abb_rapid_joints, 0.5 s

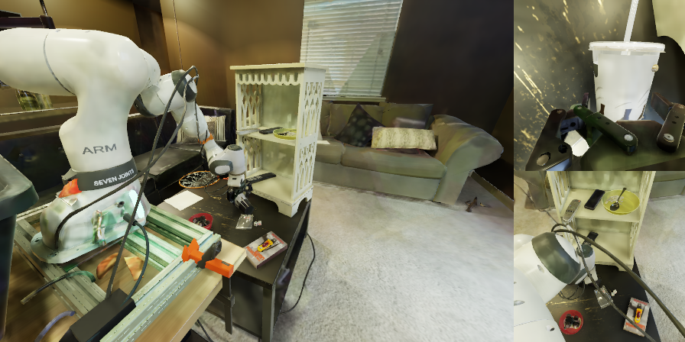R joints 30 89 -22 -76 78 161 71, 616 63 46, 17 5 -98, 90 -42 14, 85. Camera -204 -507 674, 79 45 -41, 49 -87 0
MoveAbsJ [30.3,88.7,-22.4,-76.5,78.2,161.2,71.3], vmax, fine, tool0;
g_MoveTo 85.3;

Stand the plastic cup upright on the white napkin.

MoveAbsJ [28.3,93.8,-21.7,-69.7,74.1,162.4,75.2], vmax, fine, tool0;
g_MoveTo 85.4;
